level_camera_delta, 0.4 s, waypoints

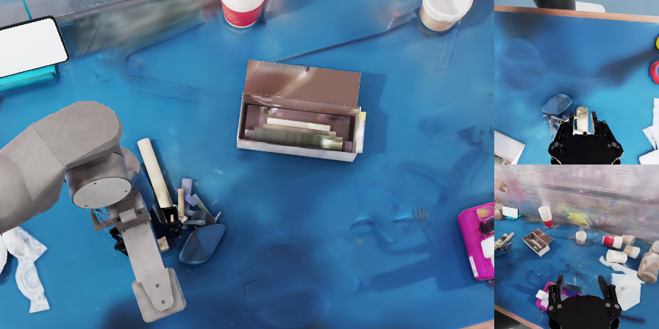R 447 711 185, -45 57 69, 84 1 54, 70. L -122 928 116, 9 97 -23, -93 0 -36, 34. Camera 973, 0 97 24, 100 0 0

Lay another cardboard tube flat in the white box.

L501515496500500500501
